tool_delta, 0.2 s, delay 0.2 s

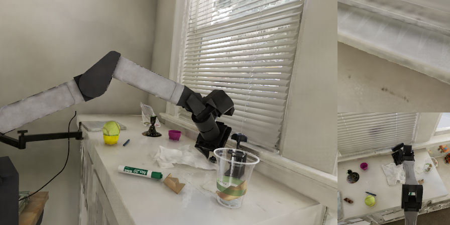R 174 234 696, 48 62 62, 79 1 -61, 41. Camera 248, 1 14 99, 99 -10 0

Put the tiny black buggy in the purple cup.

R507503502499503500501
